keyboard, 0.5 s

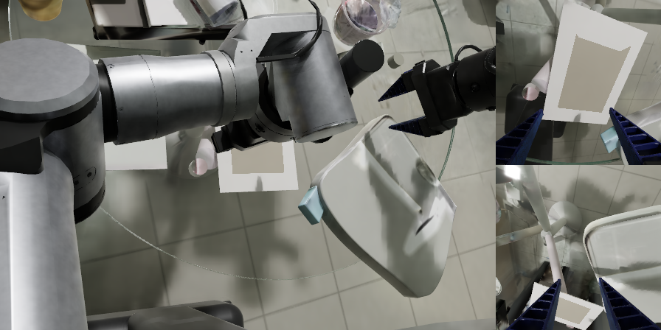R 521 621 274, -14 99 8, 46 13 -88, 53. L 256 641 202, 15 98 10, 91 -18 37, 92. Camera 720, 35 91 22, 93 -36 0

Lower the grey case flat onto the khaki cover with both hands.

R> d107 f12 s53 k3
